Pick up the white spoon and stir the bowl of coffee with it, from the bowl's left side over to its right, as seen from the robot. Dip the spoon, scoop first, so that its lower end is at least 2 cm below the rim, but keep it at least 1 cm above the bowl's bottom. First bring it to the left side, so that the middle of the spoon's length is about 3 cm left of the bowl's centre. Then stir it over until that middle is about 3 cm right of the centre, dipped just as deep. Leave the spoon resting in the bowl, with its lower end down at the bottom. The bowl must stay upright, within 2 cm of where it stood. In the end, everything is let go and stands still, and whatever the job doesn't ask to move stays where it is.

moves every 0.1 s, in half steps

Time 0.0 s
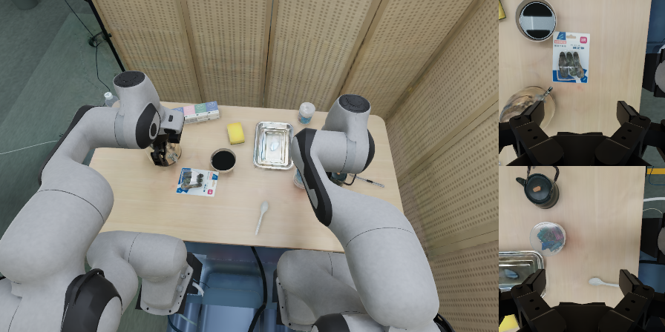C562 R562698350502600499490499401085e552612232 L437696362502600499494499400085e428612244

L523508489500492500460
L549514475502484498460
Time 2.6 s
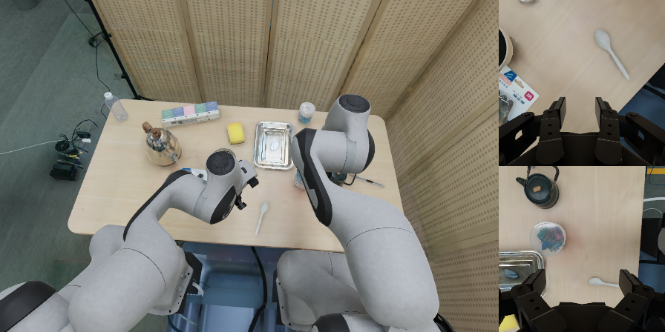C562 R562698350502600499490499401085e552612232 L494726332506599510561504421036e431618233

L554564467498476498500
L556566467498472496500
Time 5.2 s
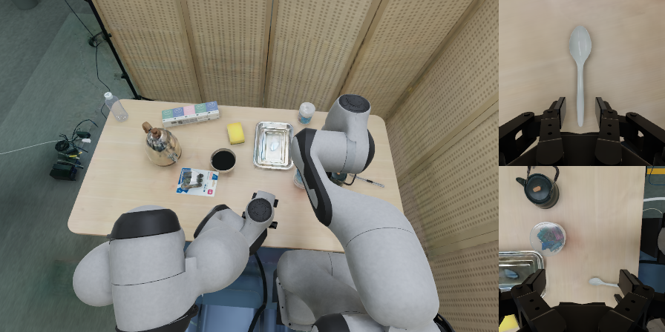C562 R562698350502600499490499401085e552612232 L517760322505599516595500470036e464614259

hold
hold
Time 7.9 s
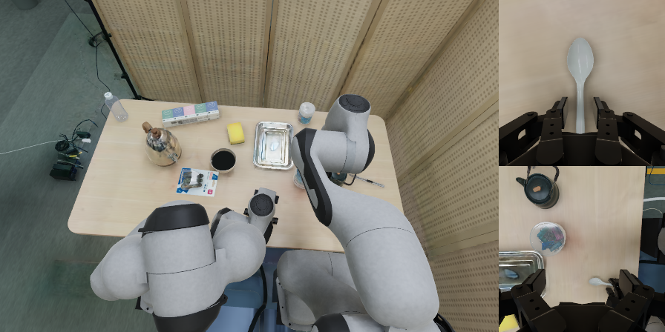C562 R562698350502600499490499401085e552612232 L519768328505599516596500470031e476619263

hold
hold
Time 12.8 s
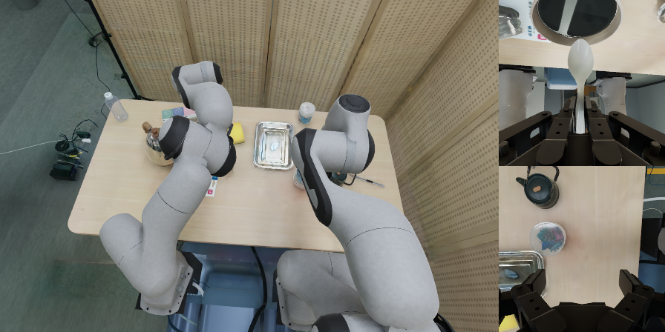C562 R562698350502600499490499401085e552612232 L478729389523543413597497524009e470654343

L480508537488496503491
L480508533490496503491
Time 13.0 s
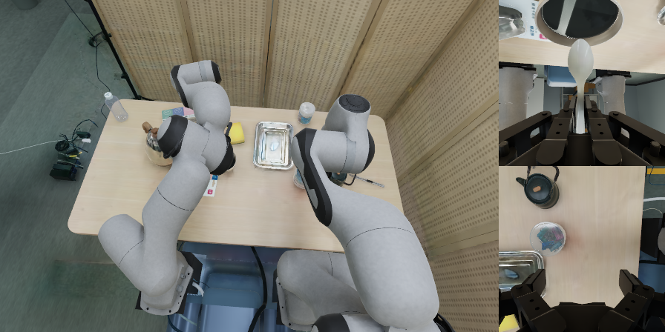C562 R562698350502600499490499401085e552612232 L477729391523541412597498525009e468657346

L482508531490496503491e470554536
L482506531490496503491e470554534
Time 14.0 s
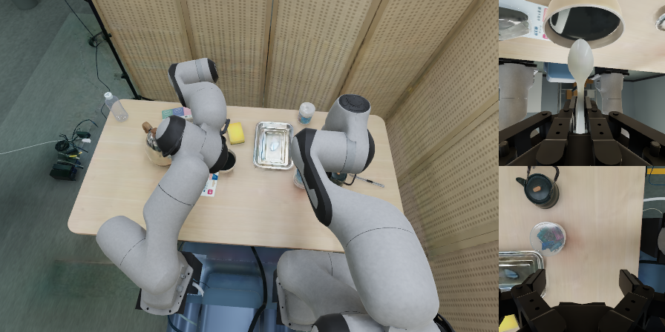C562 R562698350502600499490499401085e552612232 L475730395525537411596500527009e464663350

L494504504
hold
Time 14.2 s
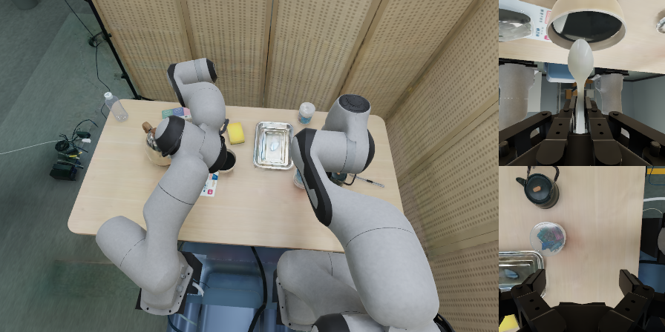C562 R562698350502600499490499401085e552612232 L474730396525537411596500527009e463664351

hold
L504498498
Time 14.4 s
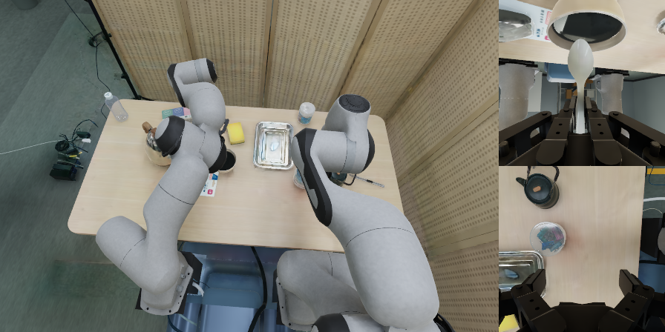C562 R562698350502600499490499401085e552612232 L474730396525537410596500527009e463664351

L504498498
L504498498
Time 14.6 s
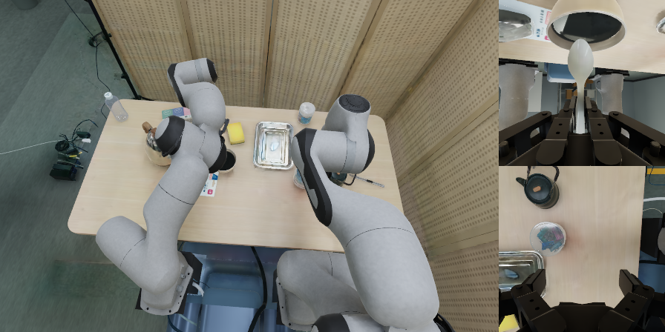C562 R562698350502600499490499401085e552612232 L474730396525537410596500527009e463664351

L504498498
L502498498
L502498498
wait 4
L489510491490500497491
L479522481482502495491
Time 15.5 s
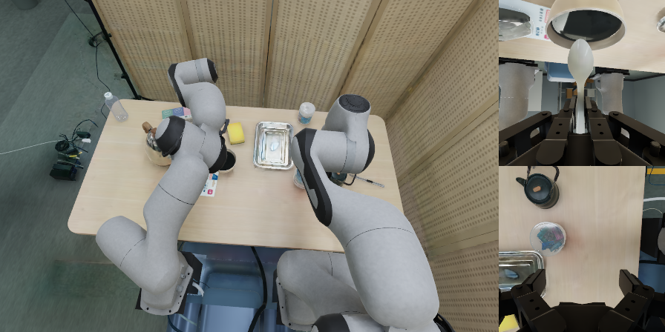C562 R562698350502600499490499401085e552612232 L475730395525536410596500527009e463664351

L471548480476502493491
L465576482471502492491
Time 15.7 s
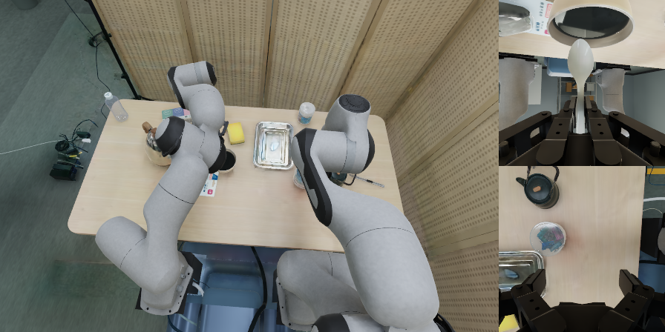C562 R562698350502600499490499401085e552612232 L473732393526530408596501527009e462667352

L467582490477504491491e470600530
L474578495486504493491e479592523
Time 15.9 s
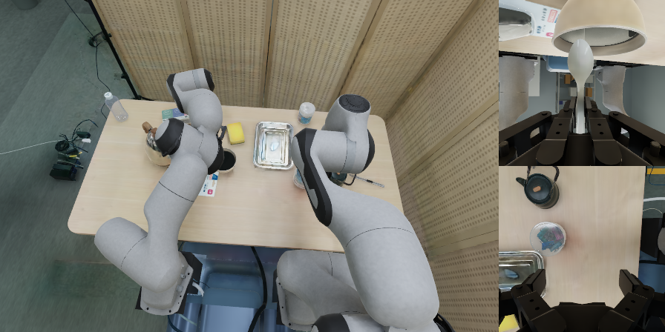C562 R562698350502600499490499401085e552612232 L472738392528523407596502529009e460673354

L482558501494506494491
L488538503500510496491
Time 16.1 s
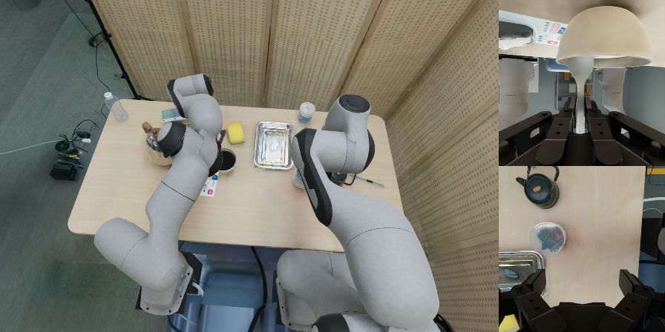C562 R562698350502600499490499401085e552612232 L471742391528521406596502529009e460677355

L492516504502510496491
L492504506504508496491
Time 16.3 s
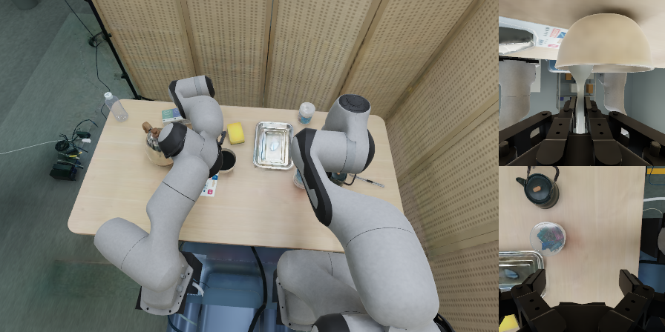C562 R562698350502600499490499401085e552612232 L471744391526521406596502528009e460679355

L498500506504506496491
L504502504502504496491e508522500
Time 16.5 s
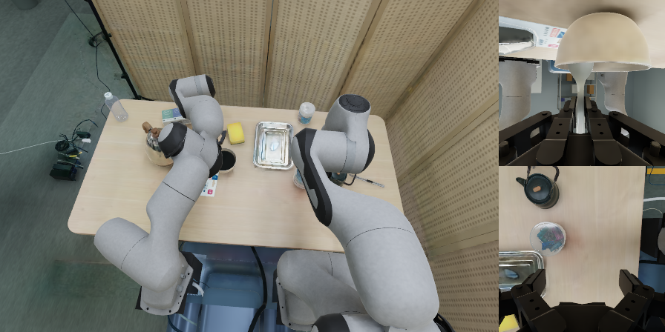C562 R562698350502600499490499401085e552612232 L471744392526522406596502527009e460679355

L518504501502504494491e514522497
L528508498502506496491
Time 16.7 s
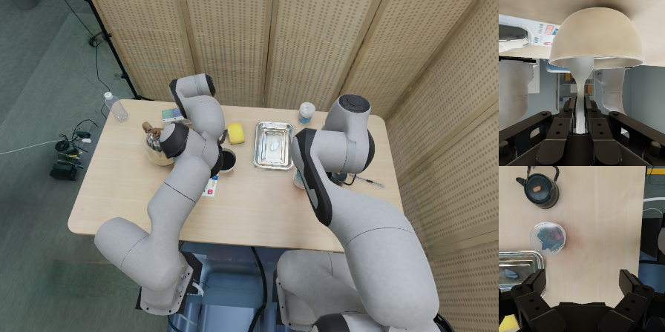C562 R562698350502600499490499401085e552612232 L473742392528521406596501528009e460680355

L540512496502506498491
L546512495500506500491
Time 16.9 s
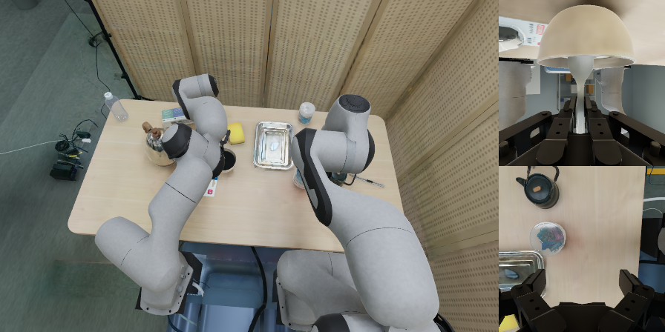C562 R562698350502600499490499401085e552612232 L476743392527522406596500528009e462680354

L546512495
L544510498
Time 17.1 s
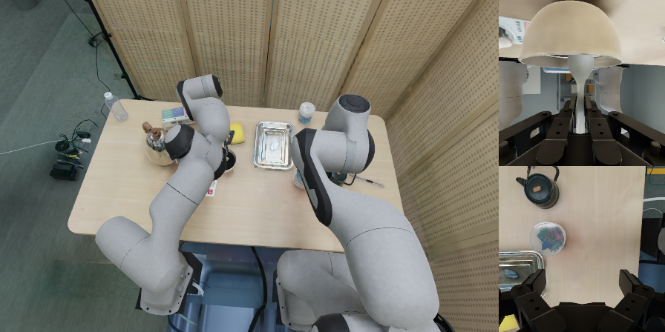C562 R562698350502600499490499401085e552612232 L481743391526521406596500527009e464680353

L534510500
L526512501
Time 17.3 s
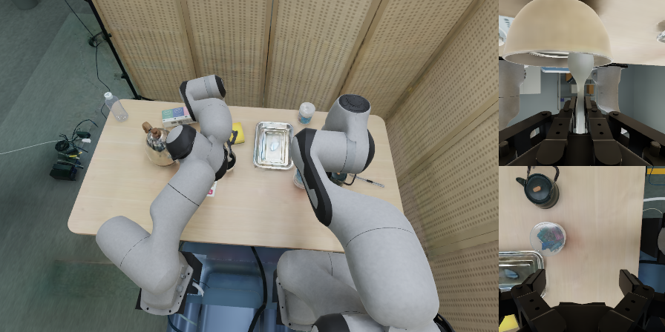C562 R562698350502600499490499401085e552612232 L484742391526522406596500526009e465680353

L514512501
L506512504
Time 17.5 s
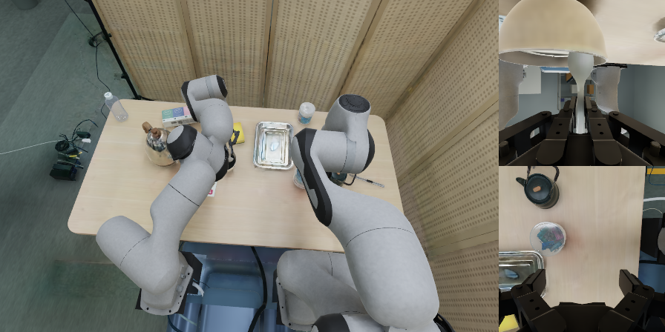C562 R562698350502600499490499401085e552612232 L485742391525522406597501526009e465680353

L494514500510500501491e523500489
L486516499518496503491e545480475
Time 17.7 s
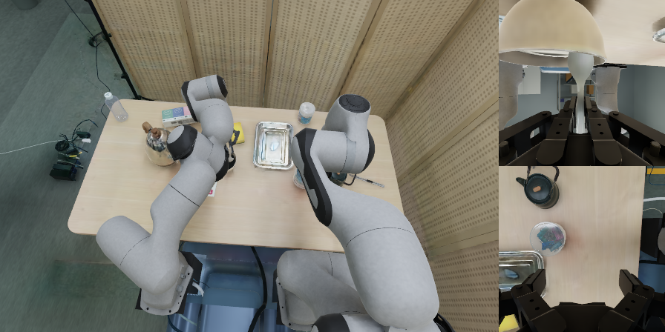C562 R562698350502600499490499401085e552612232 L485742391526523406596501526009e466680352

L477524491533494508491
L475530481543492512491
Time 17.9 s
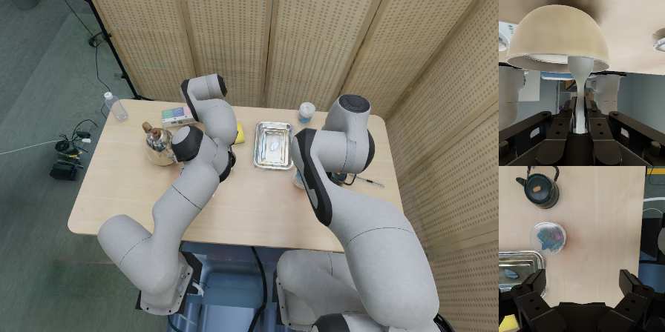C562 R562698350502600499490499401085e552612232 L484744391525528407596502527009e468679351

L480532473551492511491
L482528463553492513491
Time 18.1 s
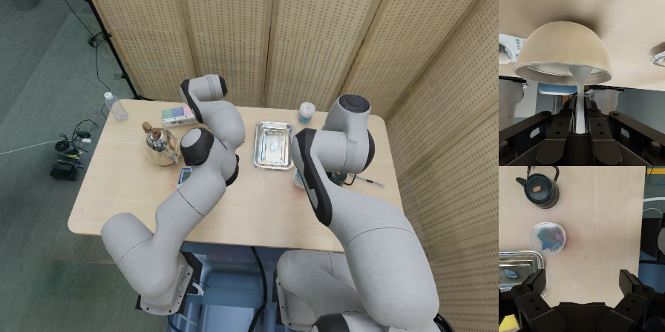C562 R562698350502600499490499401085e552612232 L483748392526543414595503530009e478675345

L484526457553492513491
L483528453551494515491
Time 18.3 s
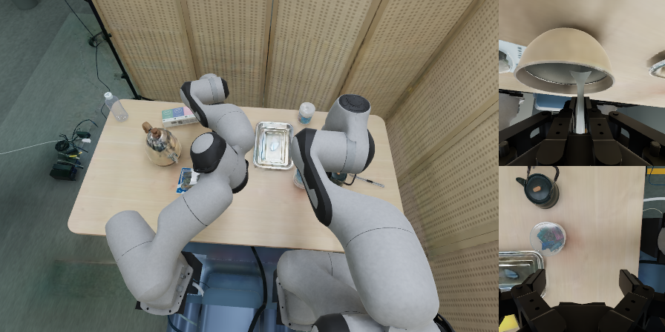C562 R562698350502600499490499401085e552612232 L482749390525556421595504532009e486670337

L485530451551494515491
L487532453551496515491
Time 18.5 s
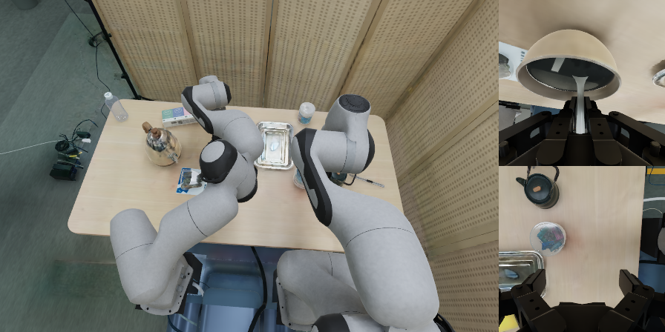C562 R562698350502600499490499401085e552612232 L482751388523566429594505534009e493666328

L492530458545496512491
L492524464541498510491
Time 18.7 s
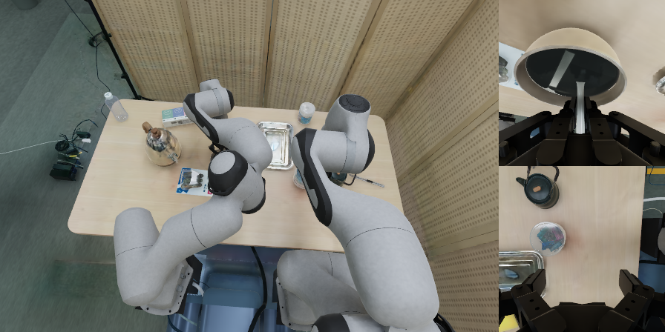C562 R562698350502600499490499401085e552612232 L483753385520575437593506536009e498665320

L490518472530500506491
L489512483522502503491
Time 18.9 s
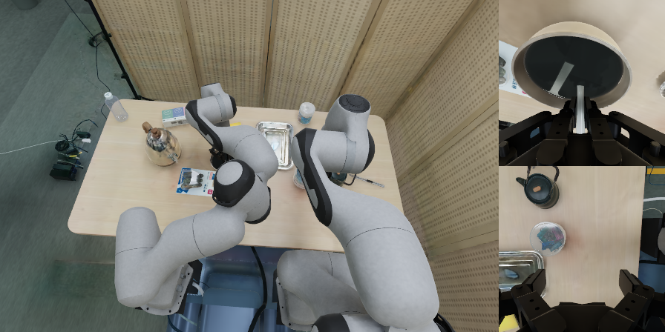C562 R562698350502600499490499401085e552612232 L483754384519579442593506537009e501664314

L487508491514502499514
L486506497510502497513
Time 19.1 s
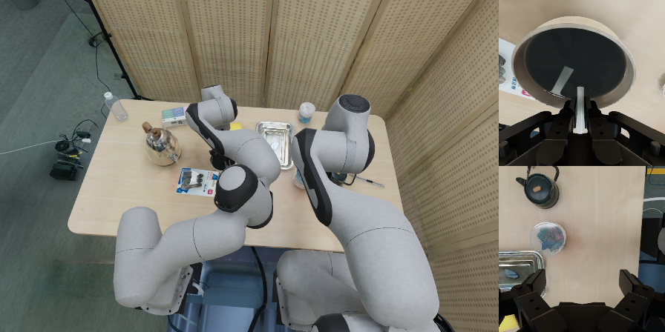C562 R562698350502600499490499401085e552612232 L483755382518581445592506538013e503664310

L486504501506504496513
L488504501506504496505
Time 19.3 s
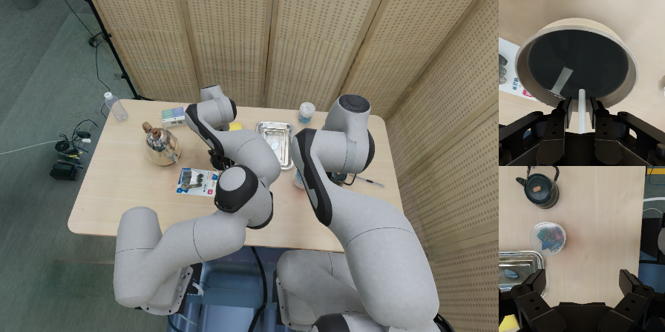C562 R562698350502600499490499401085e552612232 L482755382518582445592506538022e503664310

L492504500506506496500
L494502500504504496500
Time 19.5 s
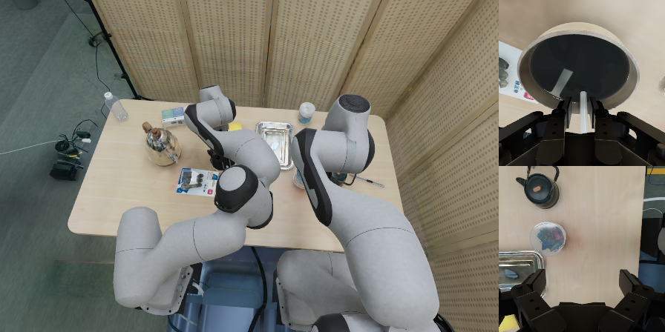C562 R562698350502600499490499401085e552612232 L482755383518582446593505538022e503664310

hold
hold
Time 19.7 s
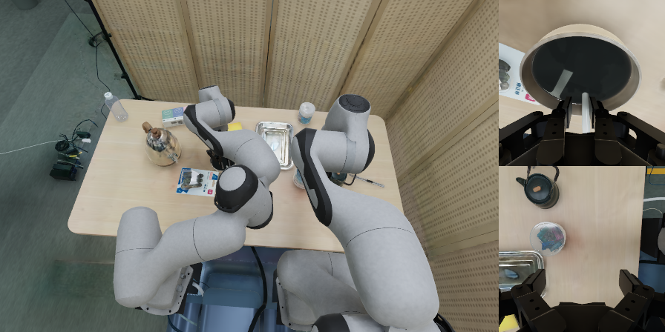C562 R562698350502600499490499401085e552612232 L481756383518583447593504537022e503663310

L504498498
L504500498
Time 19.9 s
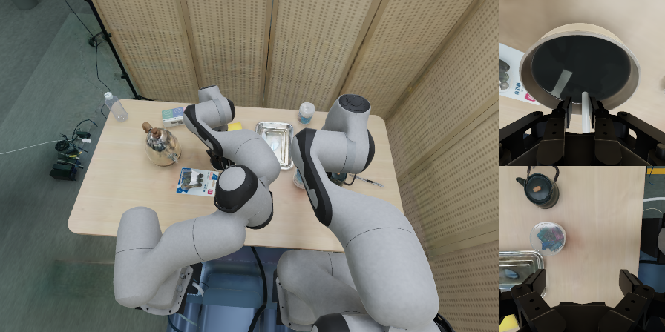C562 R562698350502600499490499401085e552612232 L481755383518583447593503537022e503663310

hold
L500484500500500502514
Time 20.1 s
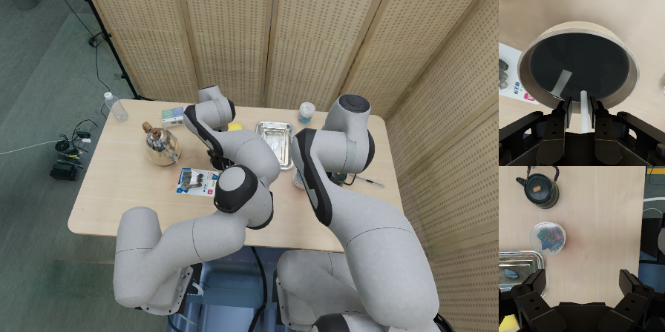C562 R562698350502600499490499401085e552612232 L481755382518583447593503536022e503663310

L498468504500500502514
L496426504500500502514
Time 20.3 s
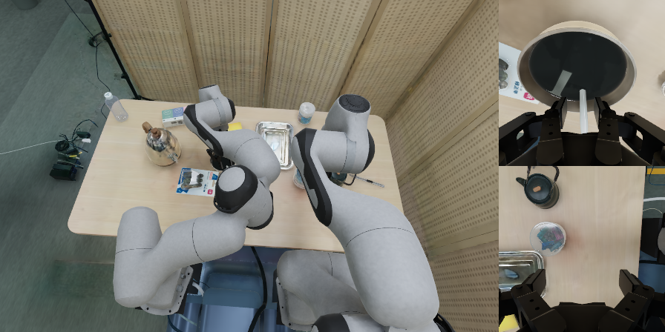C562 R562698350502600499490499401085e552612232 L482754383519583448593502536035e503662309

L496390502
L496368494
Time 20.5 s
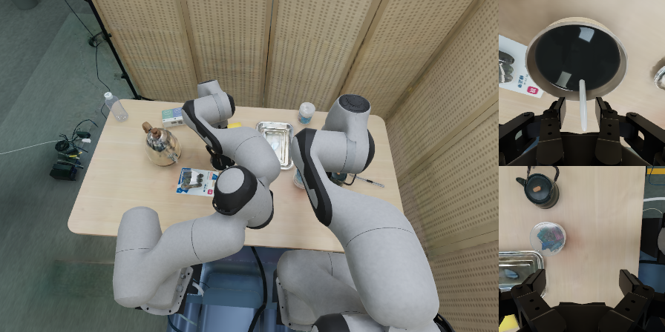C562 R562698350502600499490499401085e552612232 L481747384519584449593501536036e502659308

L499360488
L499400488494498502500
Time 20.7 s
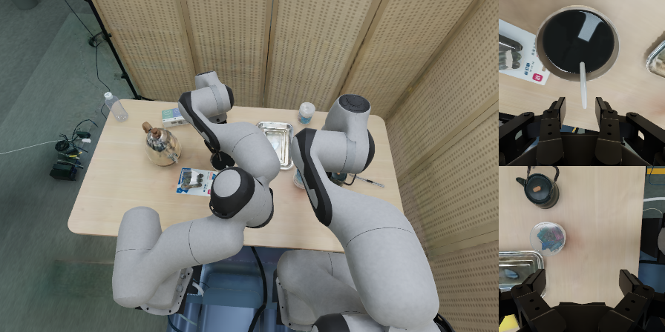C562 R562698350502600499490499401085e552612232 L481739384519584449593500536036e502656307

L499442488492498504500
L497478490492498506500
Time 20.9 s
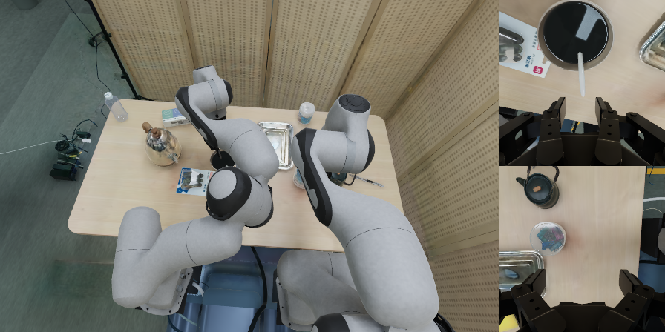C562 R562698350502600499490499401085e552612232 L482732384521584450593498536036e500652306

L495496490490498509500
L493500490493498510500
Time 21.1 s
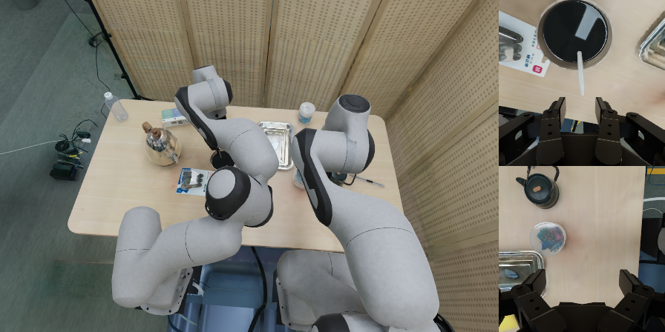C562 R562698350502600499490499401085e552612232 L482732383521584449593498536036e500652306

L494498492493498510500
L496498496494498508500
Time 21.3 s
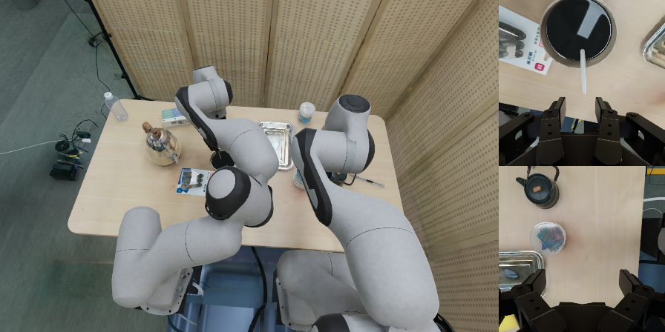C562 R562698350502600499490499401085e552612232 L482732382520583448593500536036e500652306

L498498500496500506500
hold
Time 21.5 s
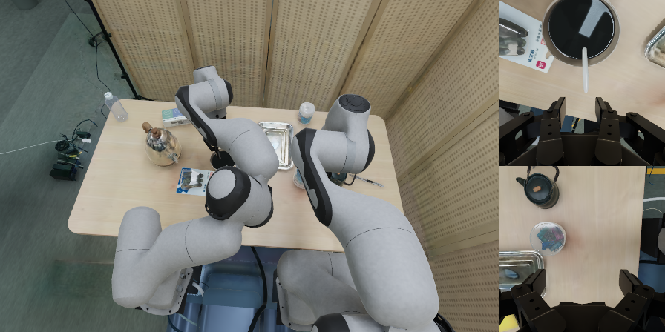C562 R562698350502600499490499401085e552612232 L482732382519583447593502537036e500652306

L500500504
L498502504
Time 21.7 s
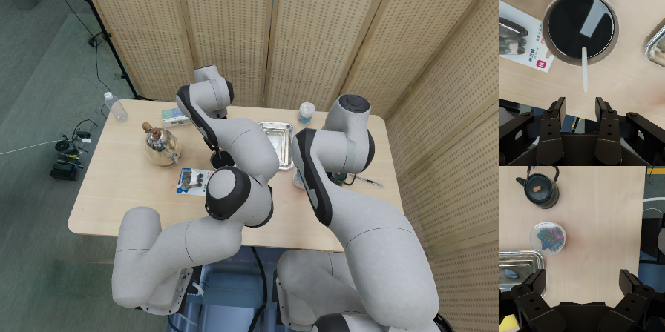C562 R562698350502600499490499401085e552612232 L482731382519583447593502537036e500652306

L496502504
L494504504
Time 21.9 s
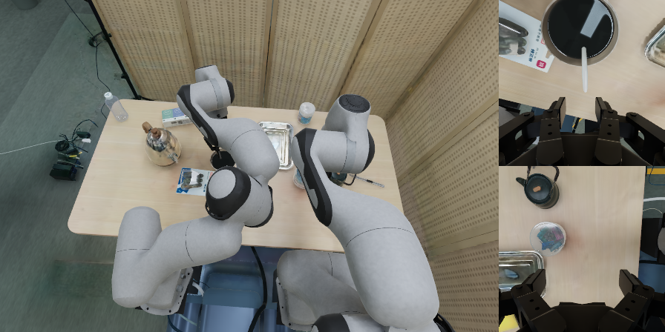C562 R562698350502600499490499401085e552612232 L482731382518583447593503536036e500652306

L494504502
L496502502
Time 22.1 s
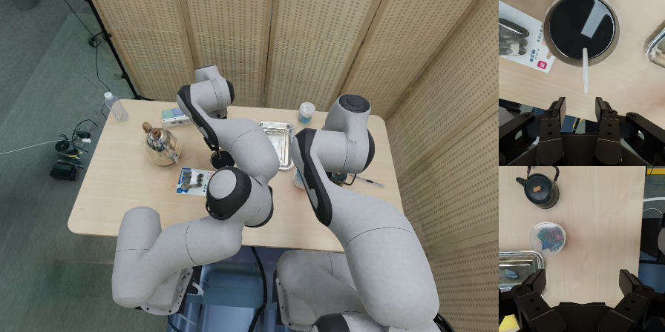C562 R562698350502600499490499401085e552612232 L482732382518583447593503536036e500652306

hold
hold
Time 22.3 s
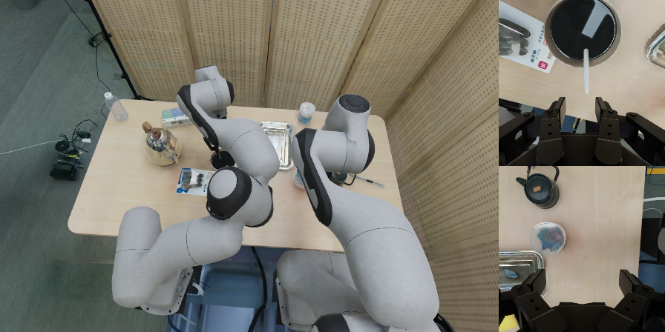C562 R562698350502600499490499401085e552612232 L481732382518583447593504537036e501653306

hold
hold
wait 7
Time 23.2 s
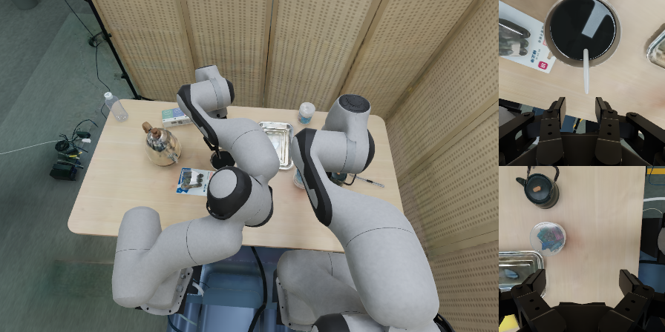C562 R562698350502600499490499401085e552612232 L481732382517583447593504536036e501653306

hold
hold
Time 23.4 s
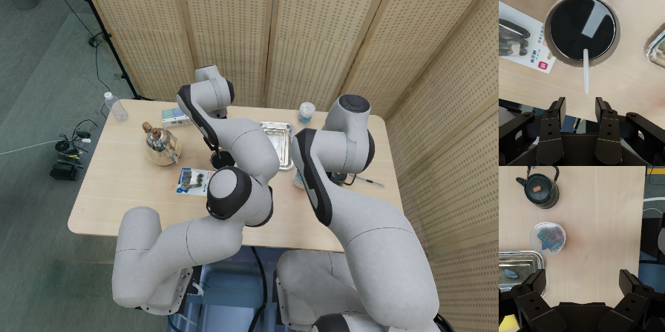C562 R562698350502600499490499401085e552612232 L481732382517583447593504536036e501653306

hold
hold
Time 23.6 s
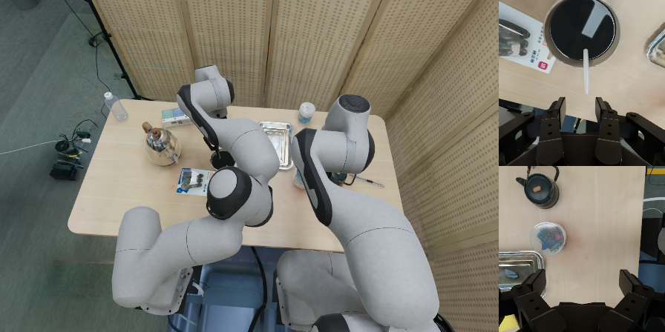C562 R562698350502600499490499401085e552612232 L481732382517583447593503536036e501653306

done
